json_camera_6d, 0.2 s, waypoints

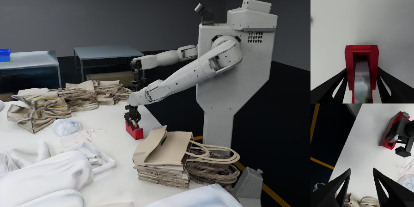R -123 -91 2310, 12 96 23, -67 25 -70, 56. L -169 149 2194, -10 81 58, 89 -19 41, 62. Base. Head 0 52. Camera 960, 0 -94 -34
{"right": {"position": [-0.123, -0.091, 2.310], "rotation": [0.735, 0.069, -0.674, -0.666, 0.254, -0.701], "gripper": 0.056}, "left": {"position": [-0.169, 0.149, 2.194], "rotation": [-0.439, -0.560, 0.703, 0.893, -0.186, 0.409], "gripper": 0.062}, "base": [0.000, 0.000, 0.000], "head": [0.001, 0.908]}

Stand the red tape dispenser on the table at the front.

{"right": {"position": [-0.123, -0.091, 2.310], "rotation": [0.735, 0.069, -0.674, -0.667, 0.254, -0.701], "gripper": 0.056}, "left": {"position": [-0.163, 0.146, 2.197], "rotation": [-0.437, -0.563, 0.701, 0.896, -0.200, 0.397], "gripper": 0.085}, "base": [0.000, 0.000, 0.000], "head": [0.000, 0.908]}
